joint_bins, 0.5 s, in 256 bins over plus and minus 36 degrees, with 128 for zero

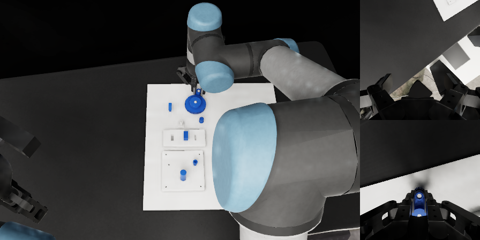R joints -183 -54 92 -128 -90 24, 667 -150 38, 0 0 -100, -45 -89 0, 14. L joints -204 -117 116 -90 -91 18, 330 249 317, 0 -2 -100, -66 -75 1, 85. Camera 116 16 900, 47 -9 -88, -20 -98 0

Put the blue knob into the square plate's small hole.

128 126 128 130 128 128 85 128 128 128 128 128 128 255
